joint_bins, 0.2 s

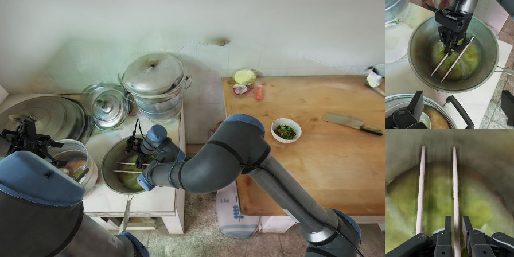R joints -41 -147 -81 -16 105 -28, 590 269 54, 9 49 -87, 98 -18 0, 15. L joints -38 -94 -106 -90 57 123, 478 467 346, 25 -56 -79, -91 -41 0, 88. Camera 0 7 1011, 63 -4 -77, -10 -99 -3

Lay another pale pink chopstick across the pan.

128 130 127 127 128 128 55 128 128 128 128 128 128 254
